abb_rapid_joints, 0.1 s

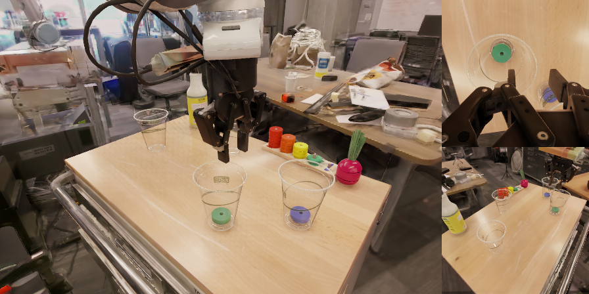R joints -3 0 -7 -135 2 138 84, 506 -85 142, 4 1 -100, 100 -8 4, 44. Camera 216 -332 355, 64 61 -47, 68 -73 -2
MoveAbsJ [-3.3,-0.1,-6.7,-134.6,1.8,138.1,83.6], vmax, fine, tool0;
g_MoveTo 44.1;

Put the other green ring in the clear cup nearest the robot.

MoveAbsJ [-3.3,7.7,-6.6,-123.8,1.6,133.2,83.9], vmax, fine, tool0;
g_MoveTo 48.5;
